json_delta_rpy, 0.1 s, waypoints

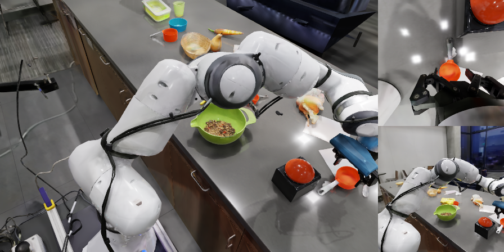R 660 -252 48, -3 0 -100, 22 98 0, 88. Camera -40 -346 787, 40 56 -72, 81 -58 0

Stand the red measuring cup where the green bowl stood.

{"arm": {"position": {"x": 9.6, "y": -5.7, "z": -25.5}, "rotation": {"roll": -0.2, "pitch": -1.6, "yaw": -0.3}}}
